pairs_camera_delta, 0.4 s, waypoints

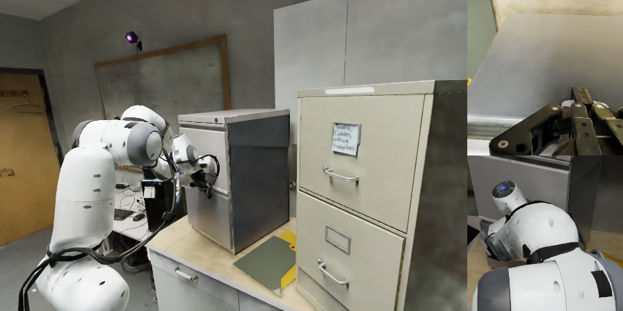R -123 198 1186, 35 81 47, -67 -13 73, 0. Camera 760, -5 -97 -24

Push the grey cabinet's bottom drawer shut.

position x=-1 y=+2 z=+1 rotation rx=+0.4 ry=-0.7 rz=-0.1 grip=+40
